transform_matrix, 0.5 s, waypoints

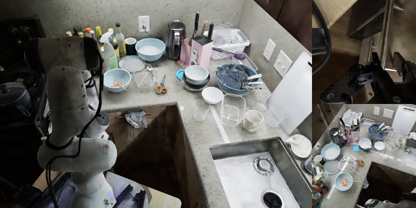R 227 244 -48, -3 55 -83, 71 60 37, 30. Camera -285 -382 1015, 64 24 -73, 35 -94 0
matrix: -0.704 0.709 -0.032 0.227 0.579 0.599 0.553 0.244 0.411 0.371 -0.833 -0.048; gripper: 0.030

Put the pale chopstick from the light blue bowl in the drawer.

matrix: -0.958 0.207 -0.199 0.291 0.144 0.946 0.290 0.256 0.248 0.249 -0.936 0.060; gripper: 0.029
